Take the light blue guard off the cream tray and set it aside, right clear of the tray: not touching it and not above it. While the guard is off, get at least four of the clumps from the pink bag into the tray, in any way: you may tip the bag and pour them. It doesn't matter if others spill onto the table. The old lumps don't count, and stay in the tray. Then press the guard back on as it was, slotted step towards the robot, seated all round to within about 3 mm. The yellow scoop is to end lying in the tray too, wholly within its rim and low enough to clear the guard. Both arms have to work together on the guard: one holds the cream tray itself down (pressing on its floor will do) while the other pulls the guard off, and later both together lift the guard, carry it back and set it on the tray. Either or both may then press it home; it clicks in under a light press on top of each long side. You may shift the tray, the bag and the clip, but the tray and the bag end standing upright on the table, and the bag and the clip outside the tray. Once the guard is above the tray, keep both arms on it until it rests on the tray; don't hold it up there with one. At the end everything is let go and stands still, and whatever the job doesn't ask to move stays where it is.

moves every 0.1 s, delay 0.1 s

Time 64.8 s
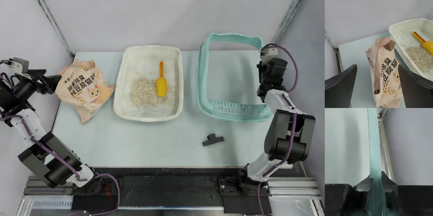C560 R619698410531539587591463483009 L389662385540505592592500460068

R495551508499494499492 L501502499
R494547508500495499492
R494541508502495499492
R494540508503495499492
R494542506501495499492
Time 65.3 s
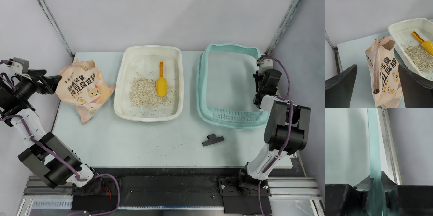C560 R618713410530540587592463485009 L389662385540505592592499460068

R493533505500496499492
R494527505501496499492
R494523505501496499492
R493525504501496499492
R493529502499496499492
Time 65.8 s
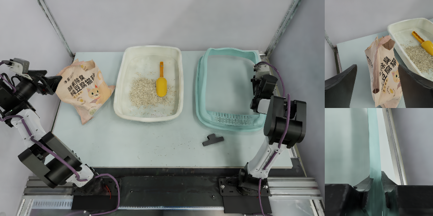C560 R619721412530538587592463485009 L389662385540506592592498460068

R492529501498496500492
R492526501498496500492
R492524501499496500492
R492524501499496500492
R492525500498496500492
